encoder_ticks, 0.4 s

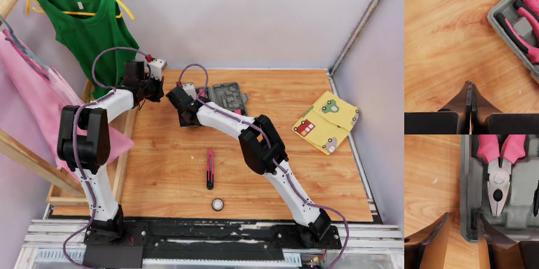R joints 47 144 121 -34 21 28, 436 89 28, 61 12 -78, 21 -98 1, 30. L joints -7 113 78 -3 17 12, 517 199 104, 71 -38 -60, -46 -89 1, 0. Camera -118 11 854, 51 3 -86, 2 -100 -2
2579,3683,3427,1661,2290,2363,30,1963,3338,2940,2015,2241,2189,0

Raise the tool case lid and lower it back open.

2577,3683,3428,1661,2290,2363,0,1963,3338,2940,2015,2241,2189,0
